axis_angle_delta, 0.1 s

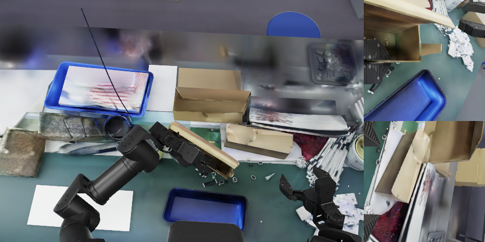R 377 -343 172, 79 21 -58, 28 -96 3, 108. L 377 -55 145, -11 -68 -73, -79 51 -35, 3. Camera 41 44 1284, 41 1 -91, 5 -100 1

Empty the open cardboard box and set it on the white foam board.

left position: -1.9 -0.7 0.1; rotation: 0.05 -0.61 -0.79 6.4; gripper: 0.0
